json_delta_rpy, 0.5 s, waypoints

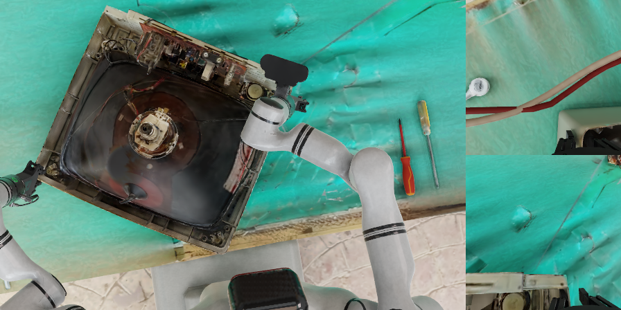R 455 -183 123, 24 -37 -90, -50 -84 22, 23. L 360 426 103, 18 -15 -97, 84 -49 23, 21. Camera 253 97 1449, 7 -9 -99, -15 -99 8

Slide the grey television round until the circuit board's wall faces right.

{"right": {"position": {"x": -13.7, "y": -24.3, "z": 3.3}, "rotation": {"roll": -2.4, "pitch": 2.2, "yaw": -2.9}, "grip": 0.28}, "left": {"position": {"x": 28.1, "y": -14.7, "z": 12.1}, "rotation": {"roll": -1.4, "pitch": -3.5, "yaw": -1.4}, "grip": 0.28}}
